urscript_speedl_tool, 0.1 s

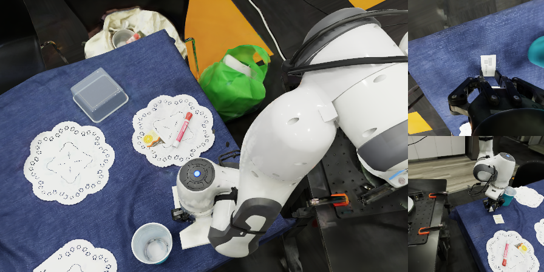R -14 1077 257, 0 100 -1, -98 -1 -21, 37. Camera 1090, 0 91 42, 100 0 0

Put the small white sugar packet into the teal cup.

speedl(in_tool([-0.010, -0.034, -0.172, 0.00, 0.00, 0.00]), a=5)
rq_move(254)
